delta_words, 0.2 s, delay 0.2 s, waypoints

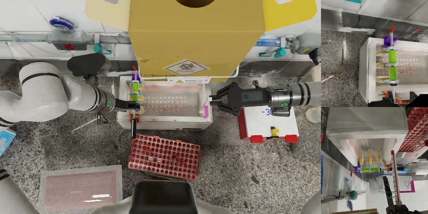R 146 527 178, -97 26 1, -1 0 -100, 9. L -96 612 180, 30 94 17, 95 -30 -1, 39. Camera 845, 0 96 29, 100 0 0

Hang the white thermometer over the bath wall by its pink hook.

R down 40 tipaway 0 close 9 L left 1 down 1 tipaway 0 open 1
